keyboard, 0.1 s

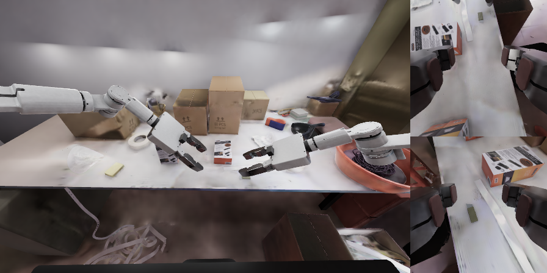R 190 561 477, -69 67 28, 40 2 92, 101. L -30 523 485, 64 77 -1, -16 13 -98, 102. Base. Camera 638, -1 62 79, 100 2 0

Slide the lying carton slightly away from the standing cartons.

B 3 -4 0.2
